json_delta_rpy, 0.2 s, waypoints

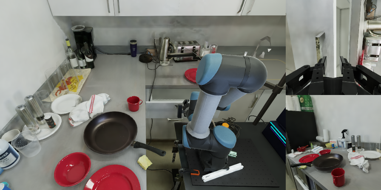R 108 -394 -18, 0 -90 -43, 0 -43 90, 28. Camera 408 510 801, 2 -78 -62, -100 -2 0

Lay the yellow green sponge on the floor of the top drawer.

{"arm": {"position": {"x": 18.2, "y": 33.4, "z": 75.3}, "rotation": {"roll": 3.7, "pitch": -0.7, "yaw": 3.9}, "grip": 0.82}}
